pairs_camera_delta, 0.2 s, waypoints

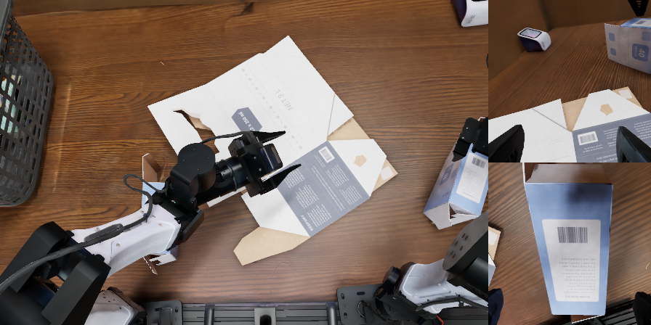R 416 8 719, 2 40 92, 87 45 -21, 88. L 75 -21 745, 89 -38 27, 41 91 -9, 60. Camera 870, -7 -33 -94

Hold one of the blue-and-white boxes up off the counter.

R: position x=-3 y=+9 z=-15 rotation rx=+2.8 ry=+0.6 rz=-3.0 grip=+1 | L: grip=-1
